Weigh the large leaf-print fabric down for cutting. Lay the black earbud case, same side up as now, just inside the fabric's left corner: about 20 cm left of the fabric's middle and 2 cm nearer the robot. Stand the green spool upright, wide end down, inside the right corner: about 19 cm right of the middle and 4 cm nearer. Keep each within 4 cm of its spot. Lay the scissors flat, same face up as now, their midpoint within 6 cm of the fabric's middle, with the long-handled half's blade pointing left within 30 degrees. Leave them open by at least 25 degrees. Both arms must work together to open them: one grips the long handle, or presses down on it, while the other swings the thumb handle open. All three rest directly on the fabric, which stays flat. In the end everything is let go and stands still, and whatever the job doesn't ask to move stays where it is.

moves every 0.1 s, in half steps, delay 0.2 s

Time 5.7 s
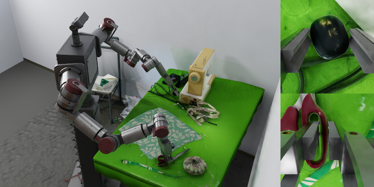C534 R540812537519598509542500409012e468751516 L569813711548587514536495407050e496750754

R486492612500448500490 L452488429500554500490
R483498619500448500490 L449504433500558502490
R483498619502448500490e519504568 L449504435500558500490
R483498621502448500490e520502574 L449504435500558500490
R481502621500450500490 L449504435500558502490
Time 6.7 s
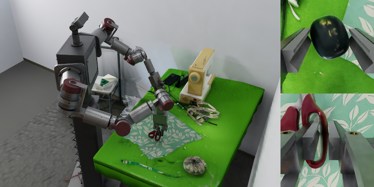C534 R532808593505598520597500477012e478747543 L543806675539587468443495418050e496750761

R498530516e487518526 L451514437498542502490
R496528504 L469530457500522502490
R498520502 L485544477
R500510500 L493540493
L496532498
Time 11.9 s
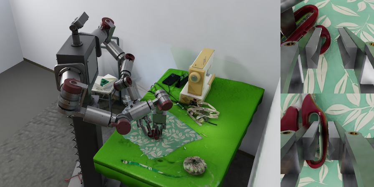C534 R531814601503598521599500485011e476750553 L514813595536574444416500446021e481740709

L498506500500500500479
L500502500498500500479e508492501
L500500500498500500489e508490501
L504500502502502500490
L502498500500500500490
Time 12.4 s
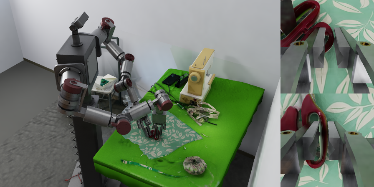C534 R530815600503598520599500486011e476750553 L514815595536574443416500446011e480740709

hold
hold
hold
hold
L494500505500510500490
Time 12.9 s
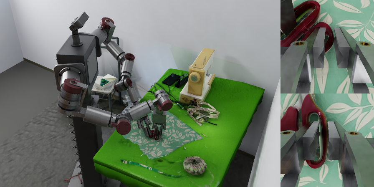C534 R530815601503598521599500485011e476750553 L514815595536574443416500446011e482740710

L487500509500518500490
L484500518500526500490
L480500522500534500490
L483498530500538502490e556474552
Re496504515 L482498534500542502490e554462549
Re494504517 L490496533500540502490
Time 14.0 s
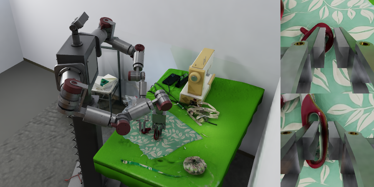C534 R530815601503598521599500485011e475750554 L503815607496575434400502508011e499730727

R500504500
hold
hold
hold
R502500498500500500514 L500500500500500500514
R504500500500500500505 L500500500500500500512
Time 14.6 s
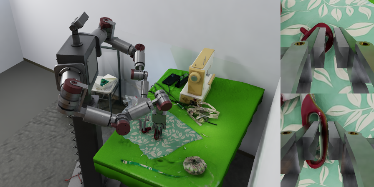C534 R530815602503598521599500485011e475750555 L504815608494575434401500510011e500730727

L500500500500500500509
hold
R500474500 L500478500
R500450500 L500454500
R500456504508500497500 L515428510504498498500
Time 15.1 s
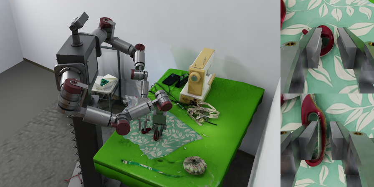C534 R530815601503598521599500485017e475750554 L504814608493575434400500510021e500729728

R499472506516500496500 L527412525508496495500
R494478505522500498504 L558442552517492488500
R492474505526500497500e480526482 L581478576524486483500
R490470505528500497506e476530480 L585492583526484483505
R489470507530502499500 L585496583526486483505
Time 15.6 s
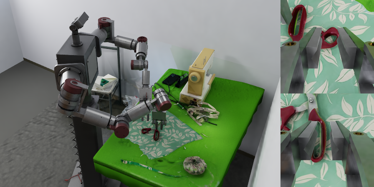C534 R530804603506594533599499486018e474751551 L511800616500581441400503504021e505716731

R491468507532502497506 L583498584526486483509e505476508
R490470505532502497505 L581498584526484483507e502482504
R490470505530500497506 L581498584527484485510
R491470507528500497500 L581498584527486485507
R492474505526502497505 L579498582527484485508
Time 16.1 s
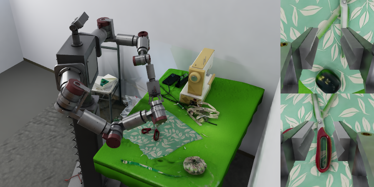C534 R528796605509581558599500486026e468759545 L533800639520591464402518492031e506708733

R494478503522502498500 L579498582527484485505
R494484503518500498500 L579500582525486485500
R496486504514500498500 L579502582525486485500
R496488502512500499500 L570508569515492492500
R496488502510500499500 L558514556
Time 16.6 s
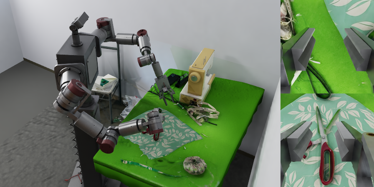C534 R526789607511567574599500486031e463763542 L555800662536593491407534484039e505704730

R498490502508502499500 L545518543e512524533
R500492502508500499500 L533518531e509524523
R498494502506500499500 L520516520
R498496500504500500500 L514510515
R500498500 L507506507
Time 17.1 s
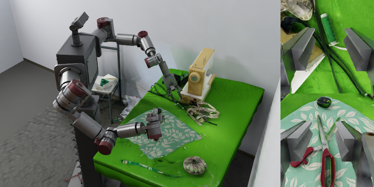C534 R525786607512560579599500486031e461765541 L568803674539592497409538485039e506708733

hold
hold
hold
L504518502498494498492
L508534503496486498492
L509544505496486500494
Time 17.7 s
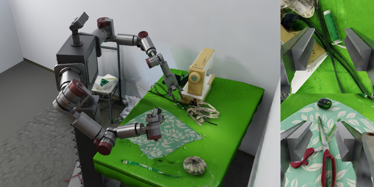C534 R525786607512559580599500486031e460765541 L570804675539592496409538483038e506709734

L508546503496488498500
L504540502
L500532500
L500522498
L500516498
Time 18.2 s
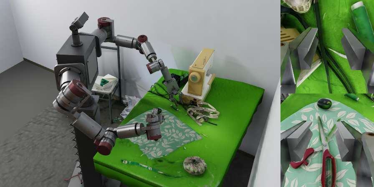C534 R525786607512559580599500486031e460765541 L572814676540592497412538473032e505716732

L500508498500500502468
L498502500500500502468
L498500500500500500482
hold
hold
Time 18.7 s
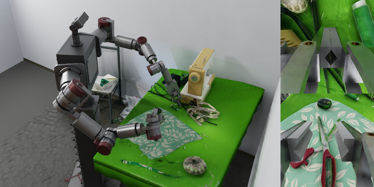C534 R525786607512559580599500486031e460765541 L572817676540592497411538473000e504717730

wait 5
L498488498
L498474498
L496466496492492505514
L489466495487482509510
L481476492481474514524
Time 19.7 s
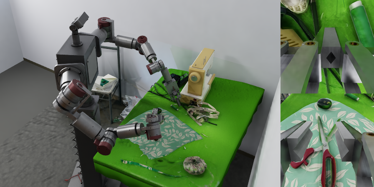C534 R525786607512559580599500486031e460765541 L572815676539592498411537473000e505716731

L472486487478470516516
L468496487478470518518
L468502487478470518510
L475516491483476514506
L483526494489486509500
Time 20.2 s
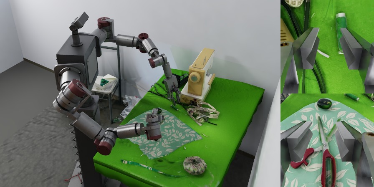C534 R525786607512559580599500486031e460765541 L565810673527595488419516444030e507713736

L490528497494494505500
L496526500
L498522502
L500518502
L500512500
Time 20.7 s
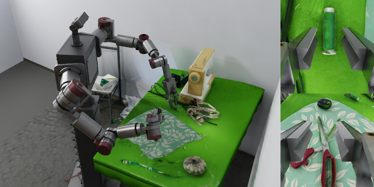C534 R525786607512559580599500486031e460765541 L561815672523596483424507436033e507716739

L498510498
L498506498500500500467
L500502500500500500467
L500500500500500500480
L500500500500500500485
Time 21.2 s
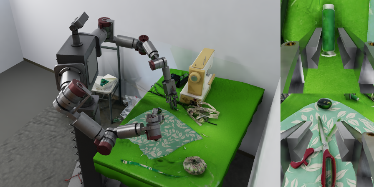C534 R525786607512559580599500486031e460765541 L561818672523596483424507436019e507718738

L500500500500500500485
L500500498500500500485
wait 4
L496474498
L489450495
L474436467498502498490
L457432440498504498490
L447454417481526494490
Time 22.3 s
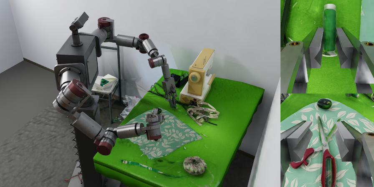C534 R525786607512559580599500486031e460765541 L559812670523596483424506435016e508715740

L441476404465546490490
L445488415461548490490
L442490414461548490490
L442492412461548490490e492564541
L438492412461548492490e488570521
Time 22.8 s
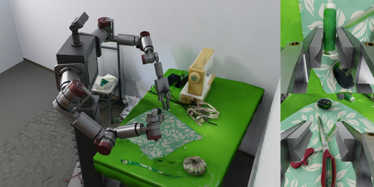C534 R525786607512559580599500486031e460765541 L544802646519586453407501464016e509716748

L441490418463542494490
L449486423467536495490
L461486440478524500490
L471484455487514505490
L483486470492508503490
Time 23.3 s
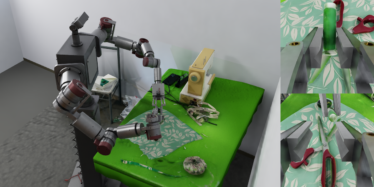C534 R525786607512559580599500486031e460765541 L531798625500565424400507505016e506730751

L485490477
L493496489
L498498496
hold
hold
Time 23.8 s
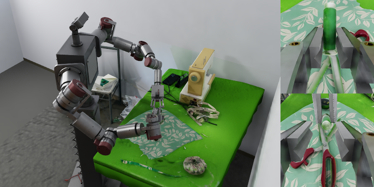C534 R525786607512559580599500486031e460765541 L527796619495561421401505510016e505732746

R505512512
R511524523500498502500
R507522527
R505518528
R502514522
R500510516
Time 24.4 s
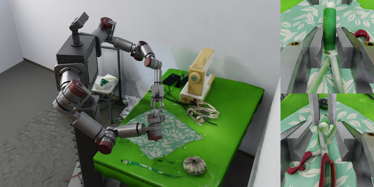C534 R527790612511559580599501486031e461765543 L527796619495561421401505509016e505732746

R501506508500500500468
R500502502500500500468
R500500500500500500481
R500500500500500500487
R500500500500500500487
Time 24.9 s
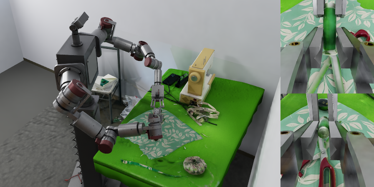C534 R527791614511559580599500486014e460765544 L528796619495561421401505509016e505732746

R500500500500500500487
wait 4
L500500500500500500525
L500500500500500500525
L500500500500500500520
hold
hold
hold
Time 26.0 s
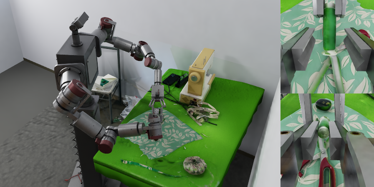C534 R527791614511559580599501486014e460765544 L528796619495561421401505509039e505732747

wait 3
R496490480496500500490 L498486518
R494482460494502503490 L496472535
R488494431473508507490 L498454561
R480506410453512511490 L494440577
R479510402445510510490 L500434589
R481512397441512510490 L496432591
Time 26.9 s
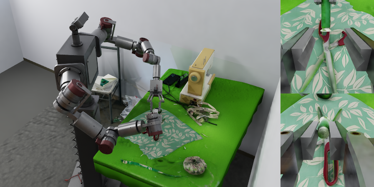C534 R524790604510570571598504482014e463763541 L524788627494561421401504510039e507729757

R481510395441514512490 L499438583
R481510397441512512490 L500444572
R481512401443512512490e537458490 L500460552
R480514406445512512490e529464493 L502472538
R489526435464506506490 L501480526
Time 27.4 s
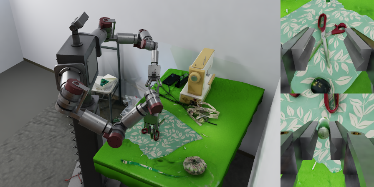C534 R517795577505597522595503469015e472754539 L522772647495561421401505510039e506721777

R497540468486504502490 L502486518e494504515
R497540486 L501494510e497508506
R497532494
R498522498
R498516498
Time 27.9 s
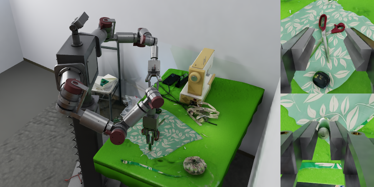C534 R515803565501600501593500464015e474753537 L522768652495561421401505510039e505720782

R500508498
hold
hold
hold
R500500500500500500526
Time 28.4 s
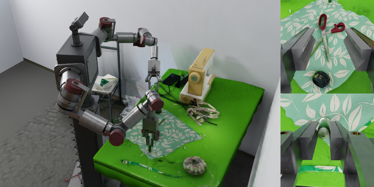C534 R515805565501600501593500464015e472754537 L522768652495561421401505510039e505720782

R500500500500500500526
R500500500500500500520
hold
hold
hold
hold
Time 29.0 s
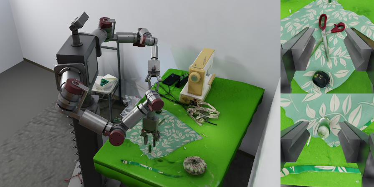C534 R515806565501600501593500464039e473754536 L522768652495561421401505510039e505720782

R500476500
R500452500
R492426485510504495500
R484412465519508492500
R476438446523510489500
R471462435525508487500
R474480444517508492500
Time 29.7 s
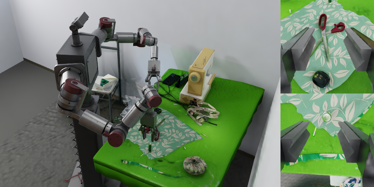C534 R512790561505599510592500460039e474749529 L522768652495561421401505510039e505720782

R480490460512506497500
R490494481506502497500e480496460
R495500494e491494477
hold
hold
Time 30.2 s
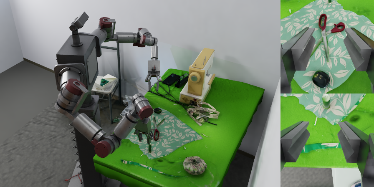C534 R507786551511597522590500456039e466750513 L522768652495561421401505510039e505720782

hold
hold
hold
hold
hold
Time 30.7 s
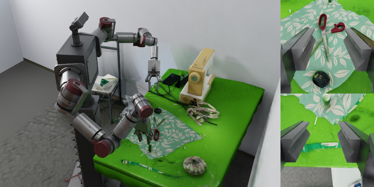C534 R507786551511597522590500456039e466750512 L522768652495561421401505510039e505720782

hold
hold
hold
hold
hold
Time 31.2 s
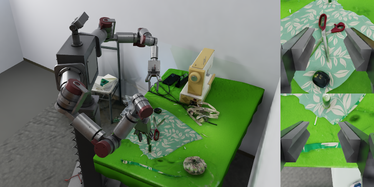C534 R507786551511597521590500456039e466750512 L522768652495561421401505510039e505720782

hold
hold
hold
hold
hold
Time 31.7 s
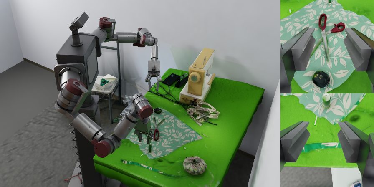C534 R507786551511597521590500456039e466750512 L522768652495561421401505510039e505720782

done
